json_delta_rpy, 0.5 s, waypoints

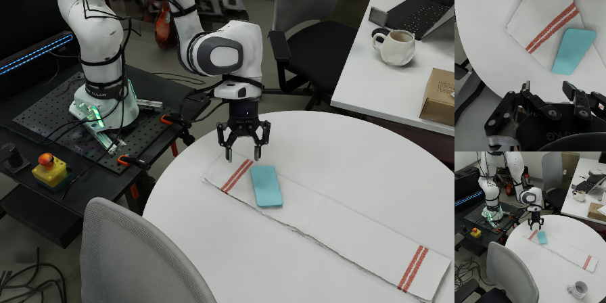R 475 -20 118, 25 -44 -86, 75 65 -12, 67. Camera 860 -692 959, -38 58 -72, 85 52 -2

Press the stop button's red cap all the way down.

{"arm": {"position": {"x": -94.6, "y": -111.8, "z": 92.3}, "rotation": {"roll": 29.8, "pitch": 16.4, "yaw": 8.9}, "grip": 0.34}}
